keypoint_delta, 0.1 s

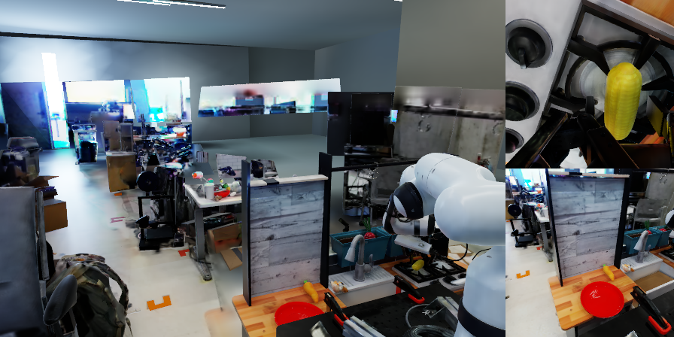R 731 709 1253, 19 97 17, -68 1 73, 55. Camera 763, 0 22 98, 100 0 0

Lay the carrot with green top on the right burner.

R489461488496501504502501497
